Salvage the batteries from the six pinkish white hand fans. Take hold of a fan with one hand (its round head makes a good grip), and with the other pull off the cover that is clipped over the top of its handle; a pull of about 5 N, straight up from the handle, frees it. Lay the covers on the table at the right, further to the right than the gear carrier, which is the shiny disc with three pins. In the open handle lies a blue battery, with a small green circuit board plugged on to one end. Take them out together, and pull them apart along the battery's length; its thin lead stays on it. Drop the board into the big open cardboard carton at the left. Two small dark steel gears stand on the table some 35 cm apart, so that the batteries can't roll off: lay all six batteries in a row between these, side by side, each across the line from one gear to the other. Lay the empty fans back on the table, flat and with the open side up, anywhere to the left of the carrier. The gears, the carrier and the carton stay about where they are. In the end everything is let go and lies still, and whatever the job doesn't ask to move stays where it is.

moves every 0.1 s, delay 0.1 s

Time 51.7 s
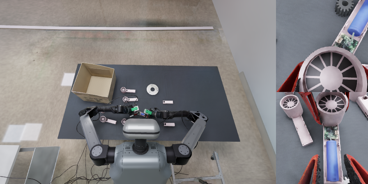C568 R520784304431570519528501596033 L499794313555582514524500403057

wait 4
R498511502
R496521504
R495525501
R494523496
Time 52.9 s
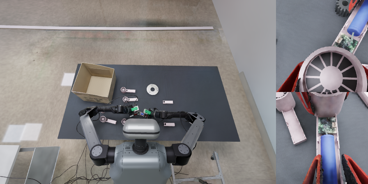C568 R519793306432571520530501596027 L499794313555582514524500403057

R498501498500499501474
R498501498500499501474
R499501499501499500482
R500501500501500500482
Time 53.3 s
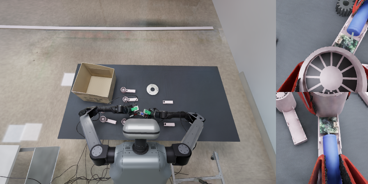C568 R519793306432570520529501596019 L499794314555582515525501403057

R499501499500500500482
R500497499
R500494500
R500491500
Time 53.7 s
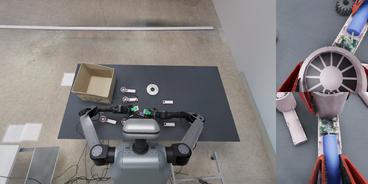C568 R519793306432570520529501596019 L499794313555582514525500403057

R500489500
R502480499
R504472499
R510475498 L499501502
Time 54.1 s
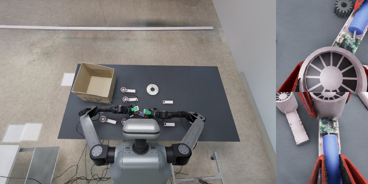C568 R519789305432571519529501596019 L500793313556582514524500403057

R515482497
R512491498
R505495500
R500497499
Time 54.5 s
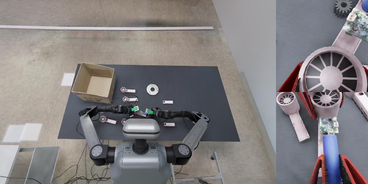C568 R524784305433571520530501596019 L500793313556582514524500403057

R499497498
R499497498
R499497498
R499498499
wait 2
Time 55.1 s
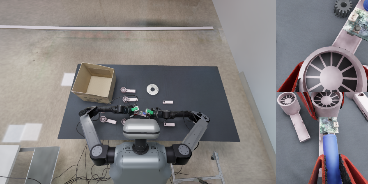C568 R523783304432571520529501596019 L500793313556582514524500403057

hold
L490499504500498500490
L480500508500497500490
L464501515500488500490
L453501519500479500490
L445501521500475500490
L442502520499474500490
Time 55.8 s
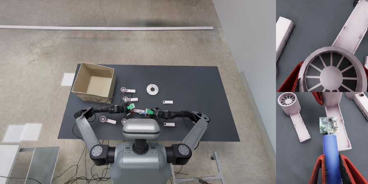C568 R523783304432571520529501596019 L488793320552582524542500409057

L446511518499475501490
L451519515499476501490
L468532506499485501490
L481540501499494501490
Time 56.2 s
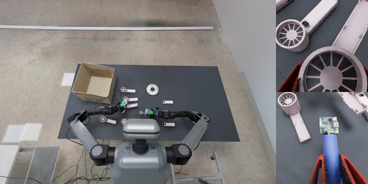C568 R523783304432571520529501596019 L471796328543581540568500427057

L492537496
L497529495
L501519495
L502513496
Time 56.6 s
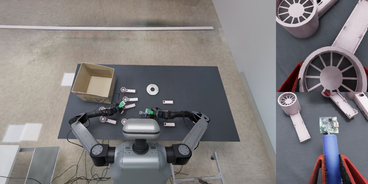C568 R523783304432571520529501596019 L467808328540582541572500430057

L501507498500501500521
L500504498500500500521
L500502499500500499517
L500502498
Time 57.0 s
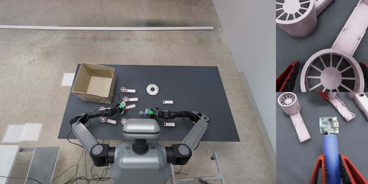C568 R523783304432571520529501596019 L467809328541582541571500429076

L499503498
L498503498
L498503498
L499502499
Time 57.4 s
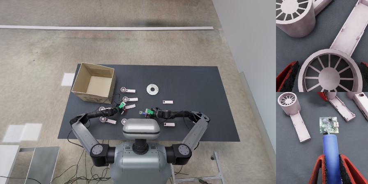C568 R523783304432571520529501596019 L467810328541581541571499429077

hold
hold
hold
L499488500
L500475500
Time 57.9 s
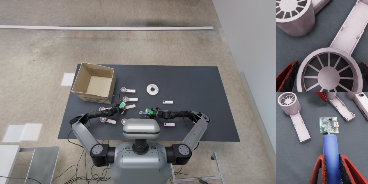C568 R523783304432571520529501596019 L468810327541582540571499429077

L501459501501506499500
L501450503502511499500
L507450503503518497500
L516453500504524496500
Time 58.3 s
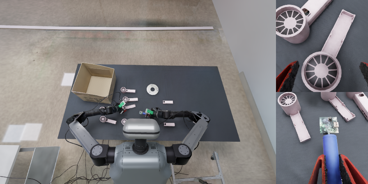C568 R523783304432571520529501596019 L469797325547581534561497421077

L525465495503524495468
L533475492503524495468
L539483489502526495482
L544487486502527495500
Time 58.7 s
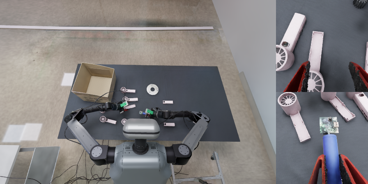C568 R523783304432571520529501596019 L481785320563577513523497403046

L545488486502526495500
L546488485501526495500
L540490488501522496500
L535491489501519497500
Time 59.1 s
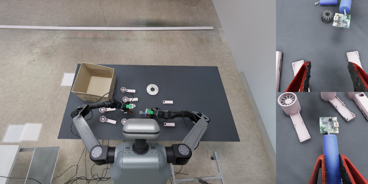C568 R523783304432571520529501596019 L494782315568573494492499400046

L527493490501515498500
L522494493501512498500
L512496496500507499500
L505497499
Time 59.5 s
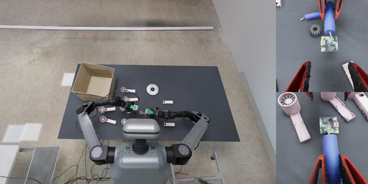C568 R523783304432571520529501596019 L503780311569570482474500404046

L502498500
hold
hold
hold
hold
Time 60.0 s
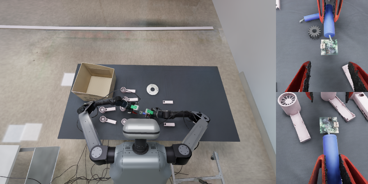C568 R523783304432571520529501596019 L504780311568570481473500404046

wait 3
L507506497
L513511495
L521515492
L525518490
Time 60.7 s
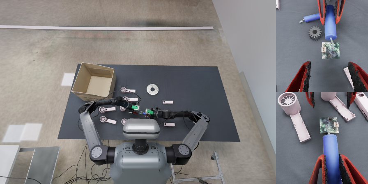C568 R523783304432571520529501596019 L507782311568571481472501404046

L522515490
L518511491
L510506495
L505503497
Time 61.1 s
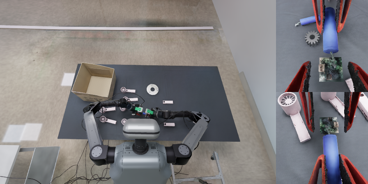C568 R523783304432571520529501596019 L513787308567571480472500404046

L502501499500499500460
L501501500500499500460
L500500498500500499468
L500500499500500499474
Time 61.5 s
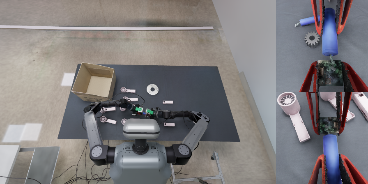C568 R523783304432571520529501596019 L514787308567571481472500404027

L500500500500500500474
L500500500500500500474
R503500499 L496500500
R506500498 L493500501
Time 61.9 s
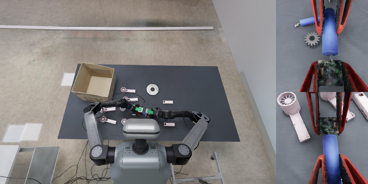C568 R524783304432571520529501596019 L514787308568571481472500404027

R508500497 L491501503
R510501498 L488501505
R512502499 L483502506
R514503499 L479503508
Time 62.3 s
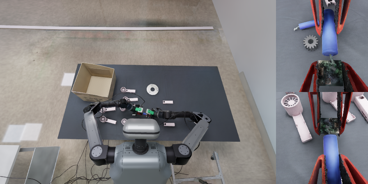C568 R524782303430569519527501596019 L515786307570569479471500404027

R517505500500502498490 L473505510501498503490
R520506501499502497490 L469507513501498504490
R520508503499503496490 L464509515501497505490
R515507504499504496490 L466507516500496505490
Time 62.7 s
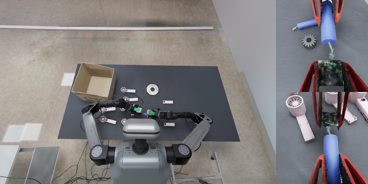C568 R527781302430569519527501596019 L510786308570569479470501405027

R503503501 L483500508
R501503501 L493499505
R500502501 L496499503
R500502501 L497500503
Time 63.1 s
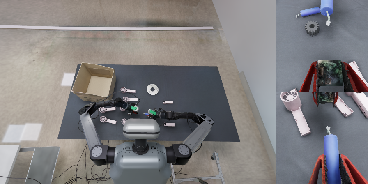C568 R529782303432570520529501596019 L504787310568570480472500404027

L497500503
L497499503
L497499502
L498500502
hold
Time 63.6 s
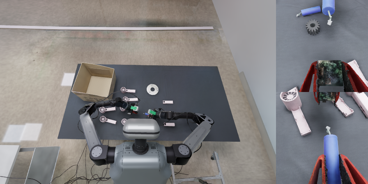C568 R529782303432570520529501596019 L503787311568571480472500404027

hold
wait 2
R505502501500504501490 L493492504500499499490
R510503502499509502490 L486484508500497499490
R518506502498515502490 L473472516501494499490
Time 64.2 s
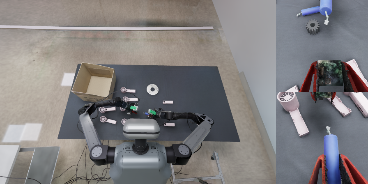C568 R530783304433570524535501594019 L501785312568570481474499404027

R523506502498519503490 L464462520501492499490
R527508501497521503490 L457455526502491498490
R530509501496523503490 L454452528502490498490
R530509501497524504490 L452451529502489498490
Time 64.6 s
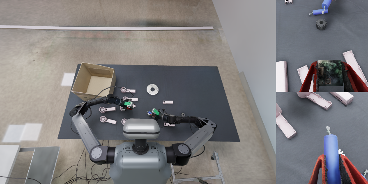C568 R538785306437567539558507581019 L489772318571569486482499402027

R529509501497524504490 L452451529503489498490
R529510500496524503490 L449454530502489499490
R529509501497523503490 L447456531502489499490
R527511501497523503490 L445461532502489498490
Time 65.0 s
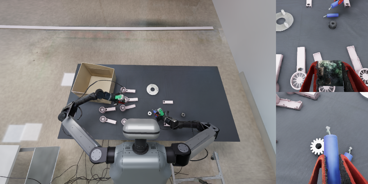C568 R549789308451566557583515554019 L472754328575566495494500400027

R527513501496524503490 L444465532502489498490
R522516500496524504490 L441473533501489499490
R518519500497523504490 L441478533501490498490
R510522498497520504490 L441486533501489498490
